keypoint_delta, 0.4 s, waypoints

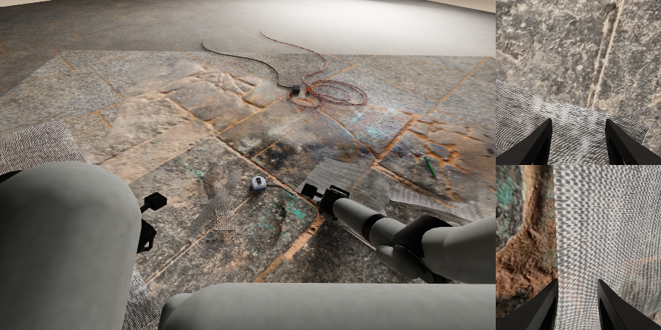R 319 725 509, 31 82 48, 44 -57 69, 32. L -273 623 309, 5 100 7, 84 0 -54, 45. Base. Camera 755, 1 72 70, 100 -2 0

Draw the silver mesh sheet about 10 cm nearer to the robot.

R502500500508490512492510488 L499500501505499497498500503 B500500500
